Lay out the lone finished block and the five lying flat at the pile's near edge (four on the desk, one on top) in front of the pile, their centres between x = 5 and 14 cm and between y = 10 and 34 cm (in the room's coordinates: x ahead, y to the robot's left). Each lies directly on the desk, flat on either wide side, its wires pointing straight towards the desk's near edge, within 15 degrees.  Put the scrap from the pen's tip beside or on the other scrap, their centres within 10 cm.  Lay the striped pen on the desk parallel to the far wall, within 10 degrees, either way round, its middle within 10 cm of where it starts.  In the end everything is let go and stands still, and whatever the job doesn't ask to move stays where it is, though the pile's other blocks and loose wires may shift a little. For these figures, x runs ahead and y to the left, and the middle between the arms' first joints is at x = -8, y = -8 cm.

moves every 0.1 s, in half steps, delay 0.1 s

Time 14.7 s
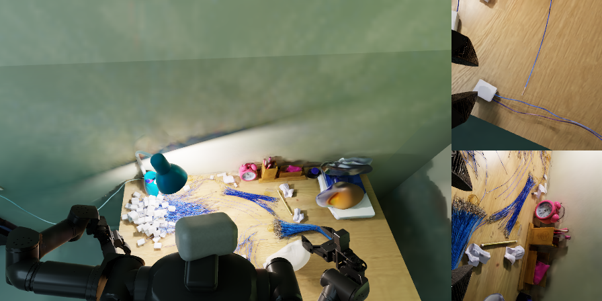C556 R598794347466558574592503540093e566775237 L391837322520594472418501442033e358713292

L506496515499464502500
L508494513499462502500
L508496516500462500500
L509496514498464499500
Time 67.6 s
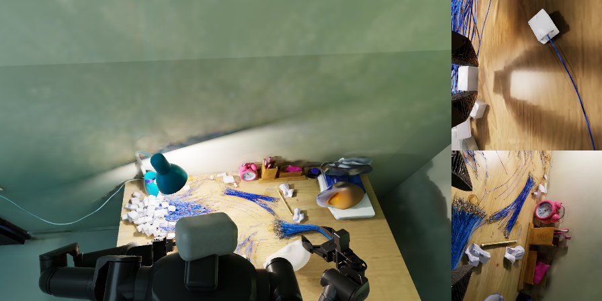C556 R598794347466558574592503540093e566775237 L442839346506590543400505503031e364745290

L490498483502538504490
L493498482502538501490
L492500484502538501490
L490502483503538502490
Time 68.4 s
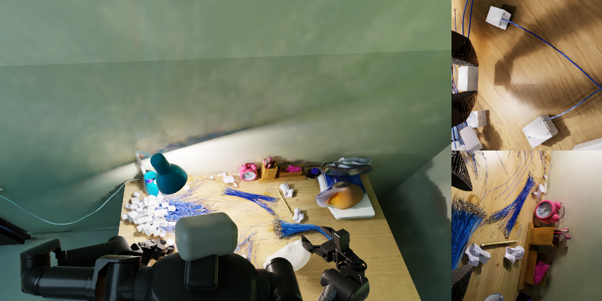C556 R598794347466558574592503540093e566775237 L441839339529588537417504556031e359730288

L489504482502538501490
L492502484504538501490
L489504482503536502490
L490506480502536501490
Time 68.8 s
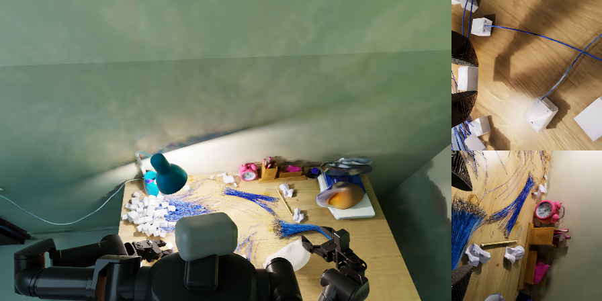C556 R598794347466558574592503540093e566775237 L440839335538588529436502577031e358726287

L490506483502538501490
L489506482502536501490
L490504483501536498490
L490506483501538498490
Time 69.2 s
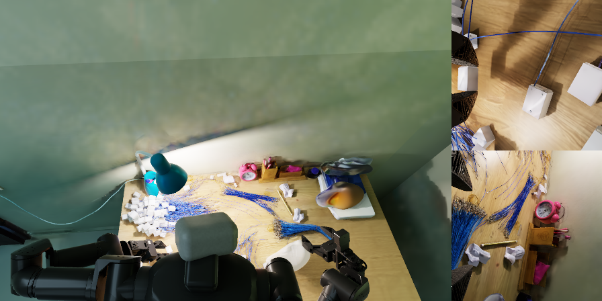C556 R598794347466558574592503540093e566775237 L439839332546587519460501592031e358724286

L489508482502536501490
L490508480502536501490
L492510481501536498490
L491520488500522500490
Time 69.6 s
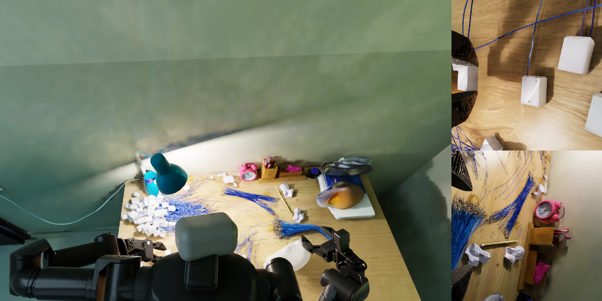C556 R598794347466558574592503540093e566775237 L438840328550586507486500599031e358724286

L495528494499508502490
L501518496
L500516497
L500518497
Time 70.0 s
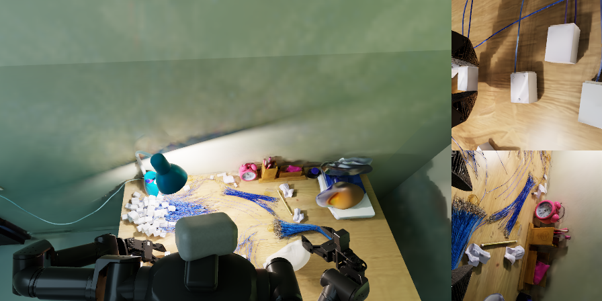C556 R598794347466558574592503540093e566775237 L437844328550587505490500599031e358726286

L500518497
L501514498
L500510500500500500514
L500506497500500500511
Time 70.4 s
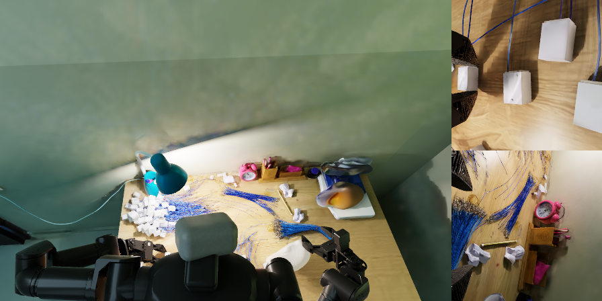C556 R598794347466558574592503540093e566775237 L437847327550586505490500599031e358728287

L500502497500500500509
hold
hold
hold
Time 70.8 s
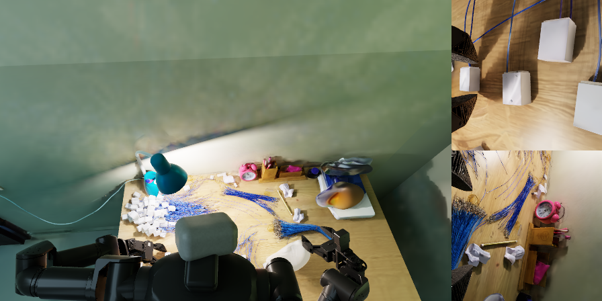C556 R598794347466558574592503540093e566775237 L437847327550586505490500599040e358727286

hold
L499488502
L499476502
L500476503
L500476503500488500500
L500474503500474500500
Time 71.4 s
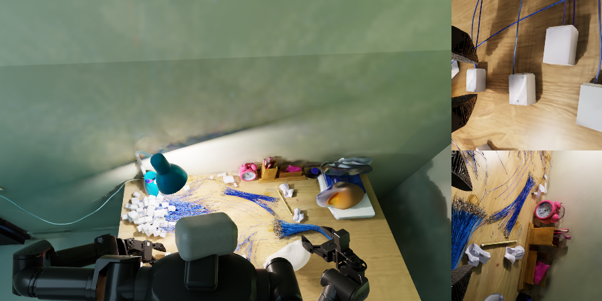C556 R598794347466558574592503540093e566775237 L437843327550586506486501599040e358724286

L502470501500468500500
L502472497500466500500
L502484494500480500500
L500496493
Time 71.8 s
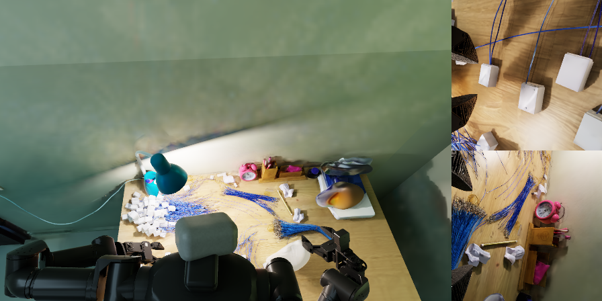C556 R598794347466558574592503540093e566775237 L437838328547586517466500594040e357719284

hold
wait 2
L499498504497484500500
L499496512496468502500
L502494514496464502500
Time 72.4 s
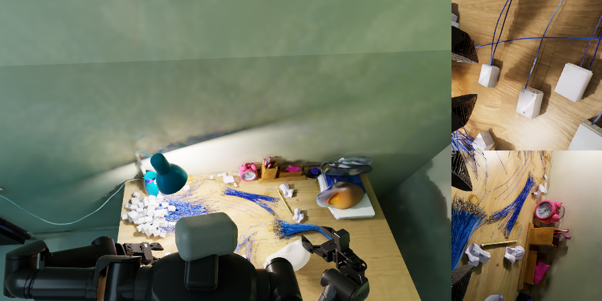C556 R598794347466558574592503540093e566775237 L436838329544587521455501589040e357719284

L505492516496464502500
L505494516496464502500
L506492519497464500500
L506492519497464500500
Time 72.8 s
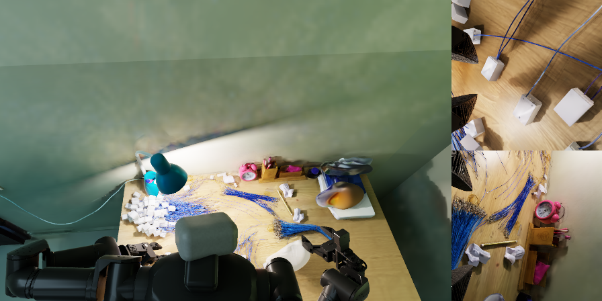C556 R598794347466558574592503540093e566775237 L436837331535589529432503573040e357721285

L506492519497464500500
L508494519497464498500
L506494519497464498500
L504496518496464499500
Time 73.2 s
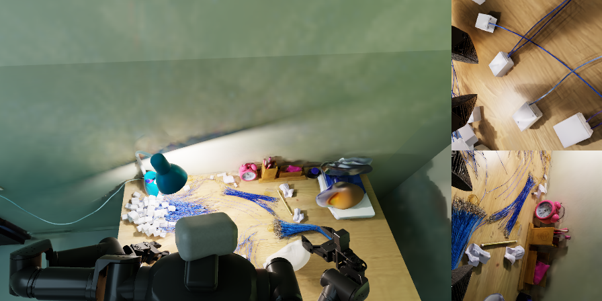C556 R598794347466558574592503540093e566775237 L436836335526590535415505552040e358724286

L504498515496464499500
L507496518497462498500
L504498515494462498500
L506500512494464498500
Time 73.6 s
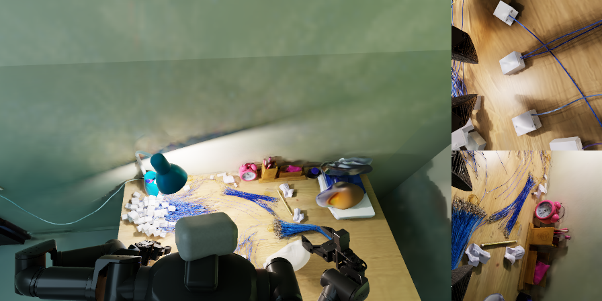C556 R598794347466558574592503540093e566775237 L436836338516591537404506526040e359729287

L505498516497464498500
L504498515495462496500
L502500514495462496500
L504500518496462495500
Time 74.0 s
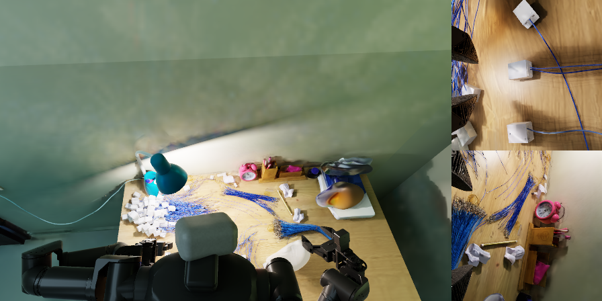C556 R598794347466558574592503540093e566775237 L435836341507592538400508499040e360734288

L505500516496462495500
L504500515498464496500
L505500514498464496500e516548492
L505502514496462495500e519550492
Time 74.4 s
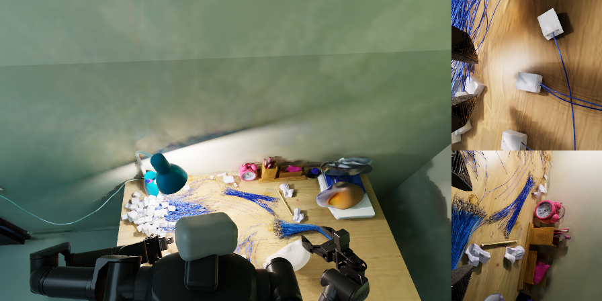C556 R598794347466558574592503540093e566775237 L435836344499593537404510472040e363742289

L505502516496460495500
L504500518496462495500
L505502516498464493500
L503500512501478496500
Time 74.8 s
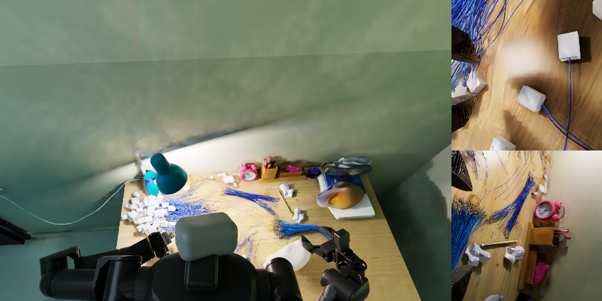C556 R598794347466558574592503540093e566775237 L435836347493594533416512447040e367750288

L504502508500480497500
L500502510500474497500
L503500512501476496500
L504500511500478497500
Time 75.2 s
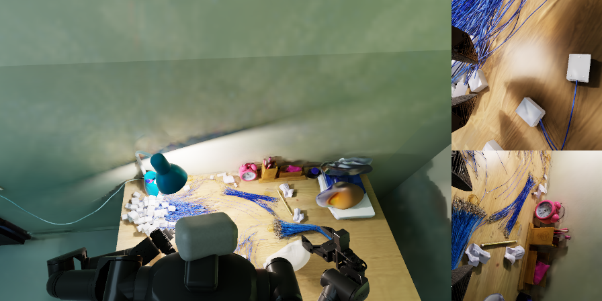C556 R598794347466558574592503540093e566775237 L435836348489594531426513434040e370756288

L502500511500478497500
L504502511501480496500
L501502508500482497500
L501502508500482497500
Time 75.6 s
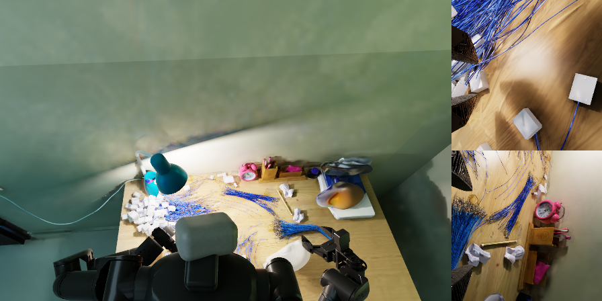C556 R598794347466558574592503540093e566775237 L435837349487595529435514425040e373760288

L502500511501482496500
L502500511500482497500
L500500510500480497500
L503500510501488498500
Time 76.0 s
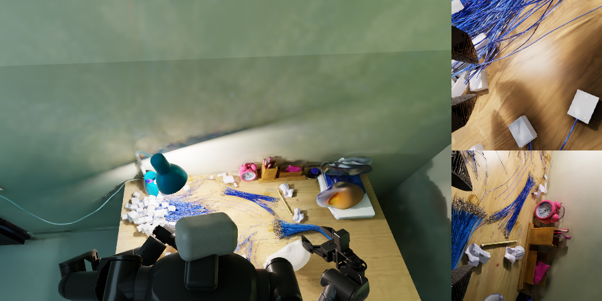C556 R598794347466558574592503540093e566775237 L435837351485595526447515416040e377765288

L503500510501488498500
L501500508501484498500
L502500511502482497500
L502502511501480496500
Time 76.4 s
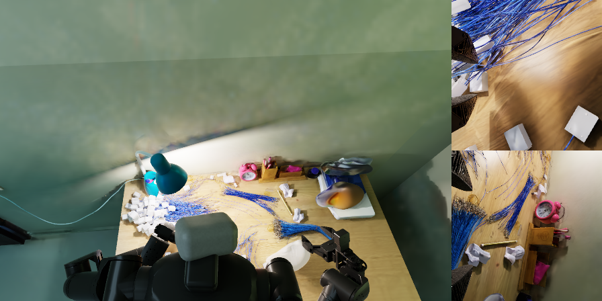C556 R598794347466558574592503540093e566775237 L435837352483595526454516412040e379767289

L501502506500488497500
L502500504
hold
hold
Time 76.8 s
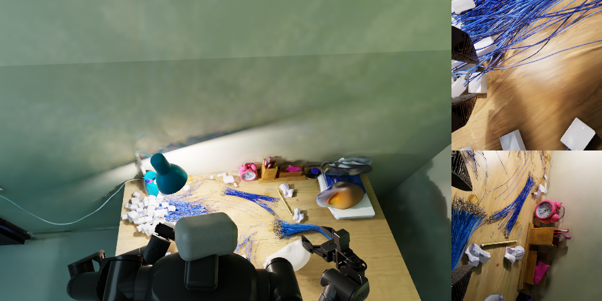C556 R598794347466558574592503540093e566775237 L435837353483595524461516409040e382770289

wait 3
L493510502498496506500
L488520503494492511500
L488526503492492511500
L493516502495494506500
L495516504
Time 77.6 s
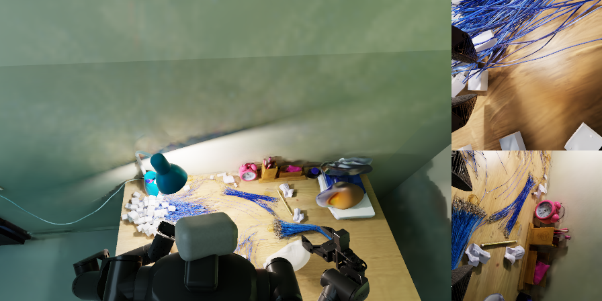C556 R598794347466558574592503540093e566775237 L433841353476595520465510407040e385772290

L494522501
L493524500
L494520498
L496514499
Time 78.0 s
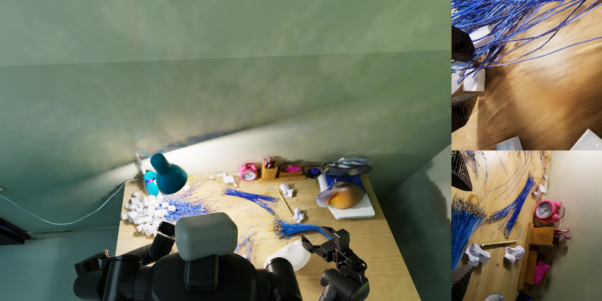C556 R598794347466558574592503540093e566775237 L432845354476595520465510407040e386773290

L497512500
L497506500500500500460
L497502500500500500460
L497500500500500500469
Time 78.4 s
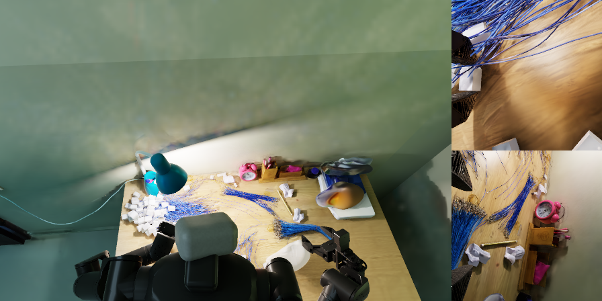C556 R598794347466558574592503540093e566775237 L432846354476595520465510407032e386773290

L498500499500500500469
L500500500500500500469
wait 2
L508500496
L516500495
L516500495
L514498495
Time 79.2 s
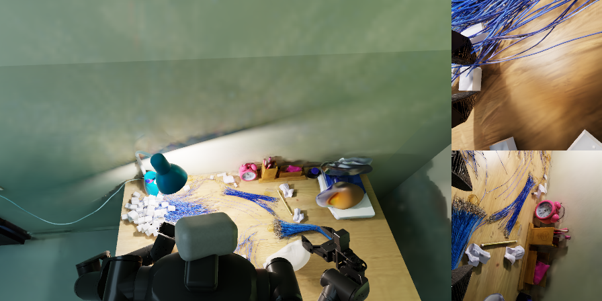C556 R598794347466558574592503540093e566775237 L433846353476595519465510407032e387774290

L515494496501502498490
L515494496
L511484498500502493490e488488506
L511476498501502488490e475480504
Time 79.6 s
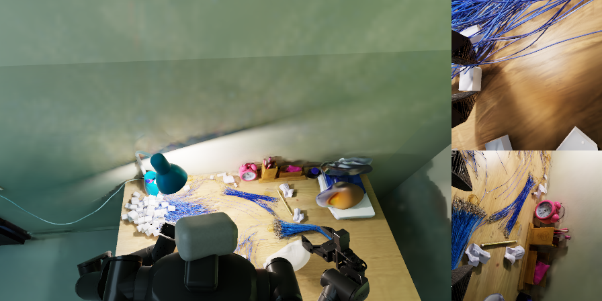C556 R598794347466558574592503540093e566775237 L435845352477595520465511407032e387774290

L508472503504504488490
L507474500503504490490
L506470499504502488490
L507474500503502490490
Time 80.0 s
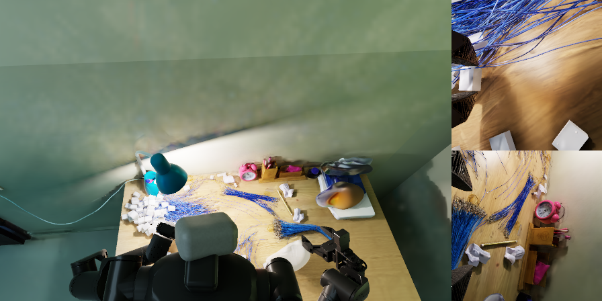C556 R598794347466558574592503540093e566775237 L437840352487597522464516408032e382770290

L503486500
L500496503
hold
hold
